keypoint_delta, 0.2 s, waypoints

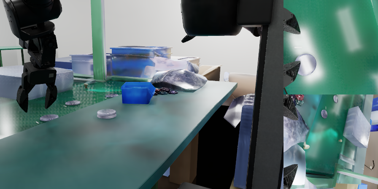R 206 31 1385, -81 58 10, 12 -1 99, 92. L -347 233 822, -28 91 31, 74 0 67, 60. Camera 257, 0 22 98, 100 0 0

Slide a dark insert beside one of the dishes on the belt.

L500499498503499507496501501
